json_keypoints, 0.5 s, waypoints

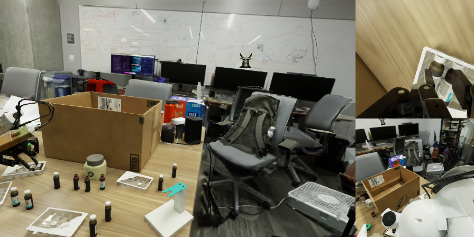R 512 342 49, 41 -14 -90, -72 56 -41, 22. Camera 27 -302 449, 95 17 -27, 20 -97 9
{"arm": {"points": [463.2, 359.4, 157.6, 527.0, 330.4, 58.0, 496.9, 353.6, 40.7]}}

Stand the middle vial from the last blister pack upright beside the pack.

{"arm": {"points": [442.3, 354.3, 155.3, 521.7, 345.5, 63.2, 496.8, 376.9, 48.6]}}
